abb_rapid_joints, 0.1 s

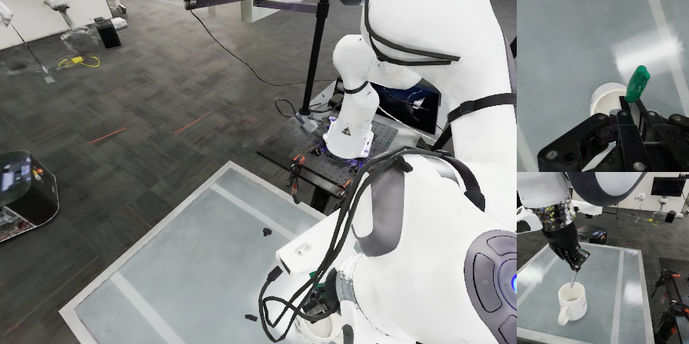R joints 0 28 24 -99 -23 111 -38, 589 170 195, -10 -25 -96, -94 33 1, 11. Camera 756 150 686, -51 -40 -76, -61 79 0
MoveAbsJ [-0.5,28.0,24.1,-98.6,-23.4,111.4,-37.7], vmax, fine, tool0;
g_MoveTo 10.7;

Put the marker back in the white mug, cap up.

MoveAbsJ [2.4,30.6,23.0,-94.2,-26.4,106.6,-35.4], vmax, fine, tool0;
g_MoveTo 0.5;
